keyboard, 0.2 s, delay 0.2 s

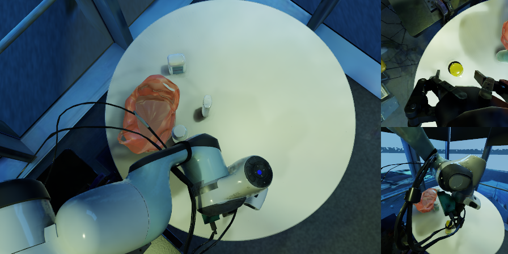R 77 1044 42, -20 98 -8, -29 2 96, 88. Camera 1182, 0 97 23, 100 0 0

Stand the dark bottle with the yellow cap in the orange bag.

-
